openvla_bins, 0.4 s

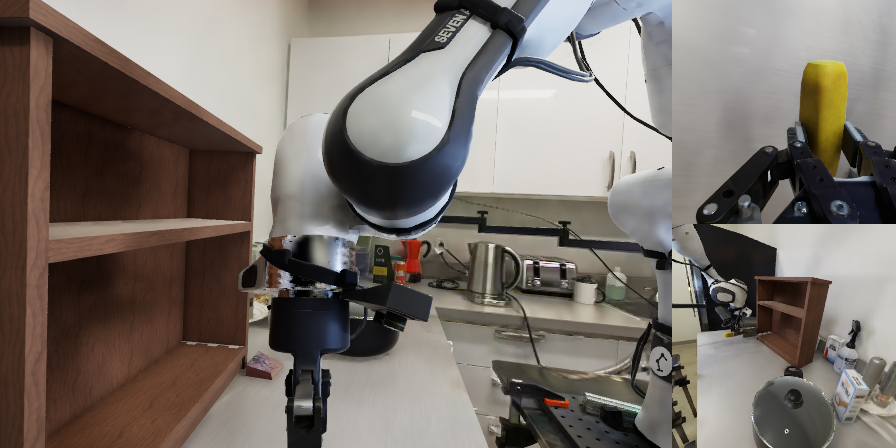R -26 227 271, -1 97 -24, 4 -24 -97, 34. Camera 354, 5 -100 -4

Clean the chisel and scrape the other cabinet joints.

128 133 130 126 138 137 1
